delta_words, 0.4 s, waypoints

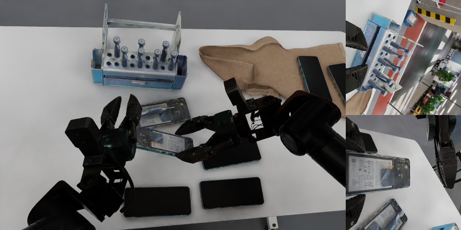R 131 823 272, -86 48 -18, 8 47 88, 74. L 1 739 353, 14 32 94, 88 -47 3, 26. Camera 889, 14 91 39, 99 -15 0

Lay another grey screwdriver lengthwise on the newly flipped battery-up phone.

R left 17 down 16 near 11 tipaway 12 ccw 4 tipright 4 close 19 L down 11 away 44 tipnear 1 ccw 3 tipleft 13 close 1
